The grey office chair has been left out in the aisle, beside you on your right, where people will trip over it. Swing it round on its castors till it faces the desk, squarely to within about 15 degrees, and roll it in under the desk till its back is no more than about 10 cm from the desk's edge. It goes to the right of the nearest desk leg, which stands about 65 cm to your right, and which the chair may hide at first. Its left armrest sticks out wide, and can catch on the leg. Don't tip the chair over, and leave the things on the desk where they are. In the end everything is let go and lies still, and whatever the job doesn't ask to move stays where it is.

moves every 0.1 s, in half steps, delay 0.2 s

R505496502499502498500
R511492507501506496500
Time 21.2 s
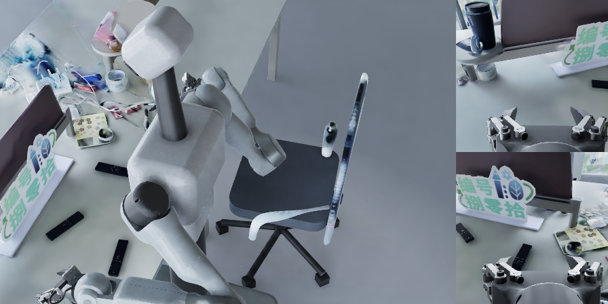C545 R427899686418557495494501600090e536879615 L368897503432558546556500583089e504855454

R523482515502514489500e545462512
R533474522502520482500e559448517
R547472519501520474500
R551466524499524475500
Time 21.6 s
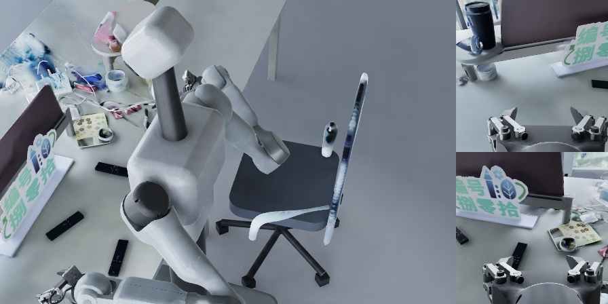C545 R430897689421561501502502600090e541872616 L368897503432558546556500583089e504855454

R567480516499522467500
R573484514495524463500e578210576
R572484512493524464500e530240559
R571484513493522464500
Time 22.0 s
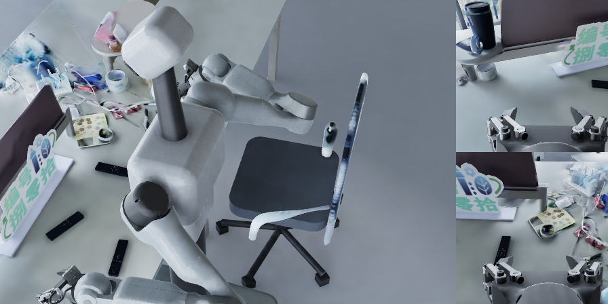C545 R439888695431571514523502597090e563835627 L368897503432558546556500583089e504855454

R569480513493524469500
R566474517492524473500e462326514
R569474515490526474500e451332505
R578476521490528472500
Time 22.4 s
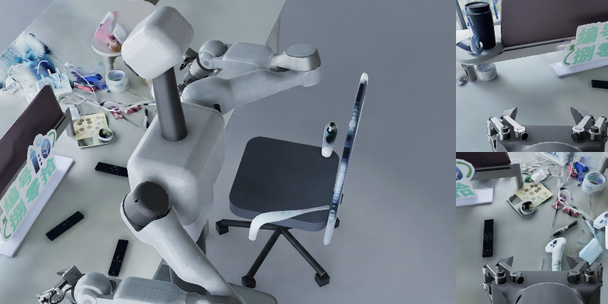C545 R452883698450584520541502591090e564794634 L368897503432558546556500583089e504855454

R580474522490528474500
R576472523490528478500e424368485
R553482517495516485500e434398488
R557482518494516483500
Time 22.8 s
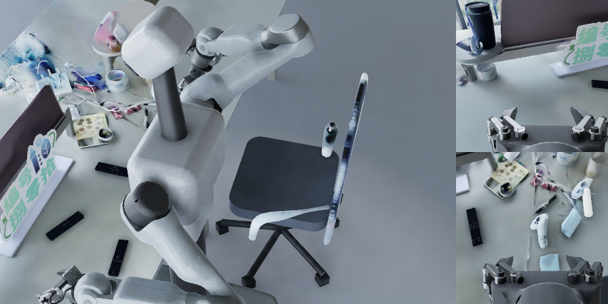C545 R465878700468593520559503581090e554767634 L368897503432558546556500583089e504855454

R566478512489524483500
R551478518493518488500e428424488
R557480516493518488500e421426488
R571478513488524485500
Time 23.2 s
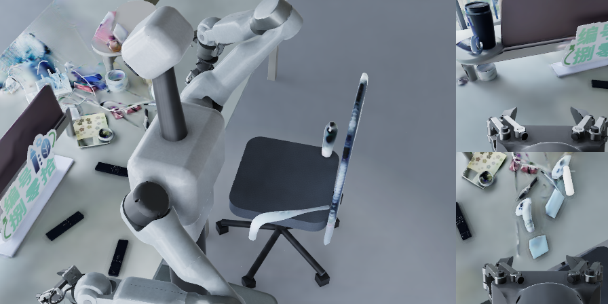C545 R475874702480596517569502572090e542750632 L368897503432558546556500583089e504855454

R560480514491520488500
R560480514493520488500e416448496
R569480507490524489500e392442501
R570480511491520486500
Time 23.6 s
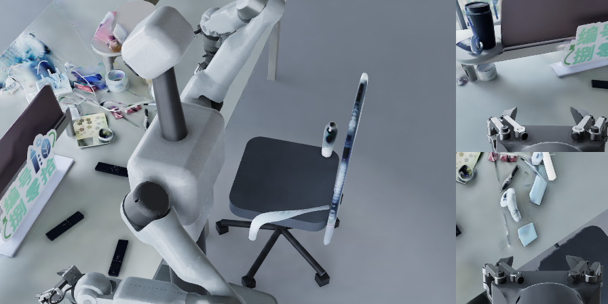C545 R486871703488599512579502562090e528739631 L368897503432558546556500583089e504855454

R572480510491520488500
R570480506488522491500e405474519
R576482509490522491500e399478526
R580482509491522488500
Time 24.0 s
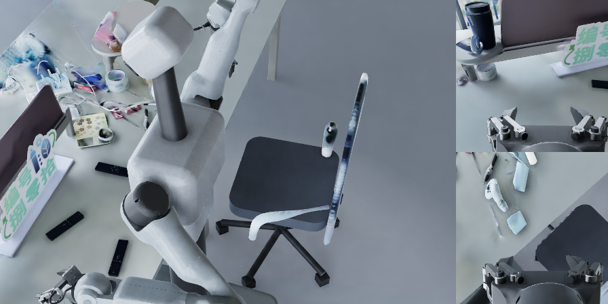C545 R497867704495600505587502550090e512731632 L368897503432558546556500583089e504855454

R580482503490522491500
R579484501489522493500e428506543
R554492502494514494500e431506538
R558492500495514493500
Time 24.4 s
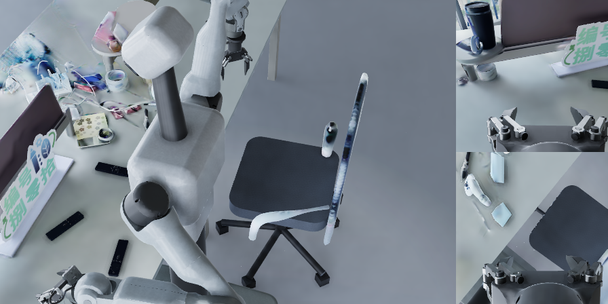C545 R511864704499600498593502536090e497729637 L368897503432558546556500583089e504855454

R564490496492518496500
R578488497492520496500e479518542
R551494499495512498500e463518539
R556494495497512497500
